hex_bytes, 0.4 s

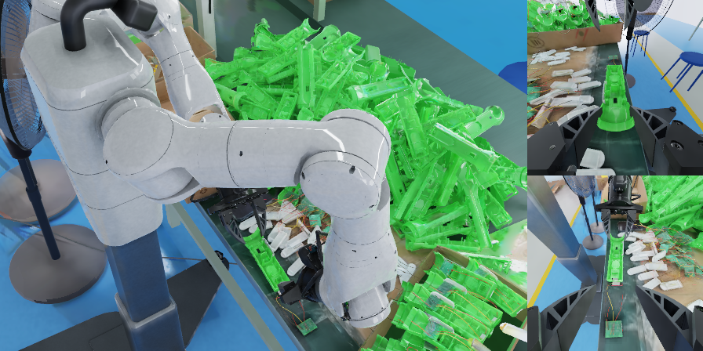R 70 1030 704, -37 71 60, 85 0 53, 59. L -27 1093 872, 38 60 -71, -88 0 -47, 53. Camera 1141, 0 71 70, 100 0 0

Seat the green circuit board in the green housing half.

8008008008008008005457D97F3831800800800DB3
